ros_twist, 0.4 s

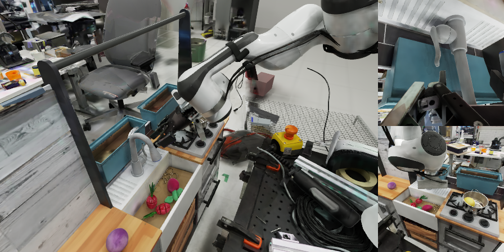R 700 -35 149, 57 49 -66, -60 80 8, 61. Camera 282 445 695, 39 -70 -60, -87 -49 0

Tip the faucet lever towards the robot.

twist: {linear: {x: 0.000, y: -0.001, z: 0.000}, angular: {x: 0.00, y: 0.00, z: 0.00}}
gripper: {position: 0.061}
